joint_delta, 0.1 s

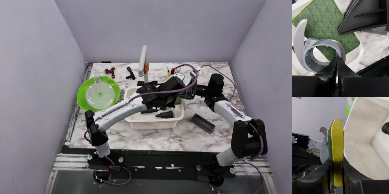R joints 10 90 55 26 -72 60, 312 -71 264, 12 99 -4, 34 -8 -94, 13. L joints -60 98 107 -58 -20 -29, 257 -36 286, 62 -34 -70, -41 -91 8, 4. Camera -162 30 974, 53 8 -85, 10 -99 -3

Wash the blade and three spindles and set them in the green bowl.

R501424402523510527487 L503499498496508493496
